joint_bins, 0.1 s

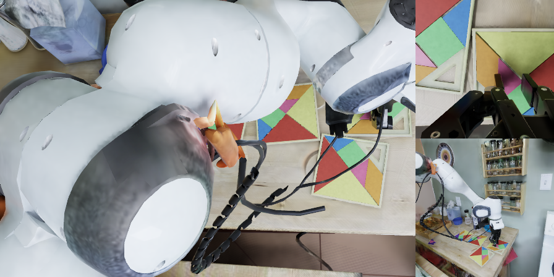R joints 4 28 -39 -123 31 142 32, 453 -326 32, 0 1 -100, 100 0 0, 28. Camera 144 -205 856, 28 24 -93, 7 -97 -23

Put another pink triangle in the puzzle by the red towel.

128 128 128 128 128 128 128 53
